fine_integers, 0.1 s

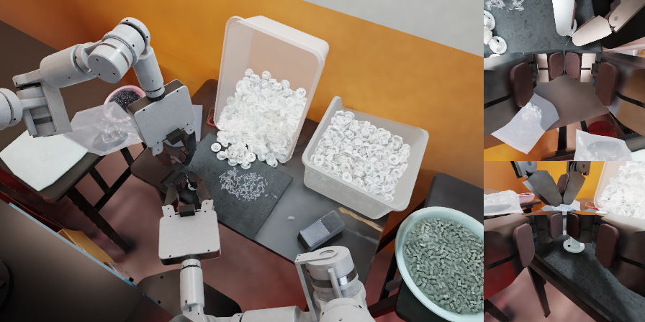R 432 142 45, 78 60 -20, 61 -79 -3, 17. L 451 172 62, -3 -11 -99, -93 38 -1, 13. Camera 75 -252 932, 47 26 -85, 49 -87 0
43196,14196,4496,-20434,-6631,-16532,1686,45061,17247,6233,17007,-25290,1162,1271

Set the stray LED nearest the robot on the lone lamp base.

43273,14170,4321,-20398,-6609,-16638,1638,45049,17261,6223,17019,-25280,1156,1238
